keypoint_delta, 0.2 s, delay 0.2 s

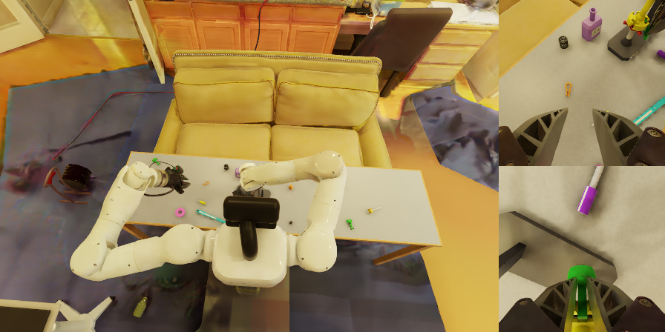R -16 1210 517, -6 99 16, -95 0 -32, 8. L -299 1107 527, 47 83 31, 55 0 -83, 27. Camera 1500, 0 87 49, 100 0 0

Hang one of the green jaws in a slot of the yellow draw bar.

R500500498492499504506499509 L500500500503499496498499504
